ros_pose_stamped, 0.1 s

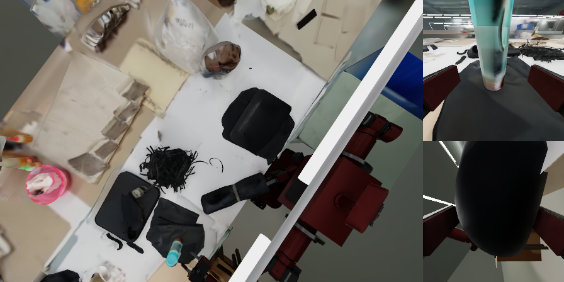R 78 99 32, 49 87 0, 0 0 -100, 88. L 259 824 125, 98 0 -18, 0 -100 1, 92. Camera 551 125 1290, 2 -4 -100, -82 -57 0
right_pose: {position: {x: 0.0776, y: 0.0994, z: 0.0318}, orientation: {x: -0.685, y: 0.180, z: -0.180, w: 0.683}}
right_gripper: {position: 0.0882}
left_pose: {position: {x: 0.2592, y: 0.8245, z: 0.1246}, orientation: {x: 0.767, y: 0.003, z: 0.642, w: 0.005}}
left_gripper: {position: 0.0917}

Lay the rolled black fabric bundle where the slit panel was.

right_pose: {position: {x: 0.0741, y: 0.0918, z: 0.0317}, orientation: {x: -0.685, y: 0.180, z: -0.180, w: 0.683}}
right_gripper: {position: 0.0879}
left_pose: {position: {x: 0.2573, y: 0.8256, z: 0.1238}, orientation: {x: 0.766, y: 0.003, z: 0.643, w: 0.006}}
left_gripper: {position: 0.0920}
